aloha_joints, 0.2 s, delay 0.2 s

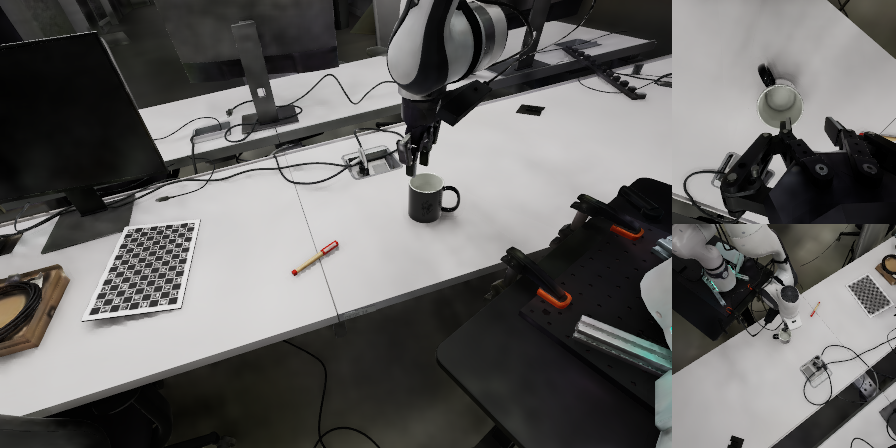R joints 4 24 -3 -138 5 163 -17, 490 1 157, 0 1 -100, -23 97 1, 48. Camera 47 467 577, 66 -36 -66, -57 -81 -12
[0.073, 0.426, -0.056, -2.409, 0.094, 2.837, -0.294, 0.56]

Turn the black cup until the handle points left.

[0.062, 0.499, -0.043, -2.390, 0.103, 2.893, -0.305, 0.56]
